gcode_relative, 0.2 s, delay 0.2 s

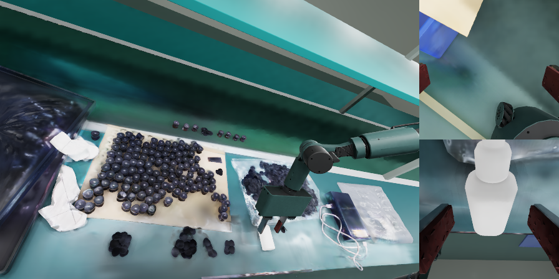R 389 -480 43, -45 17 -88, -35 -94 0, 55. L 325 425 -103, 47 2 -88, 26 -96 13, 86. Base. Head -34 56. Camera 425 -22 577, 43 -56 -71, -43 -82 38

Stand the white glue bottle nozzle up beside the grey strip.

T1 G91 G1 X-2.2 Y0.9 Z-4.1 A0.0 B0.0 C-0.2 S23.4
